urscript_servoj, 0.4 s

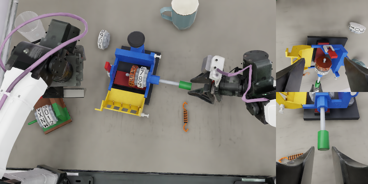R joints 16 88 36 15 -55 -33, 294 -88 87, 21 92 -33, 97 -22 0, 36. L joints -17 83 78 -72 -14 -109, 296 224 178, 28 16 -95, 96 3 29, 78. Camera 14 6 891, 31 8 -95, 3 -100 -7
servoj([0.2725, 1.5289, 0.6275, 0.2674, -0.9650, -0.5697]) # right
rq_move(157) # right
servoj([-0.2907, 1.4429, 1.3618, -1.2535, -0.2411, -1.8981]) # left
rq_move(39) # left

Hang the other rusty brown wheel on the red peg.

rq_move(155) # right
servoj([-0.4833, 1.5461, 1.4703, -1.2474, -0.2357, -1.9290]) # left
rq_move(40) # left
